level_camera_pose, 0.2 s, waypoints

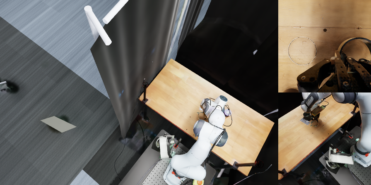R 636 1824 477, -15 96 -25, -81 3 59, 4. Camera 1870, 0 93 38, 100 0 0
R659956369485596475419503559004

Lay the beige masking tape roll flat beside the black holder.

R659962371486596474420504560000
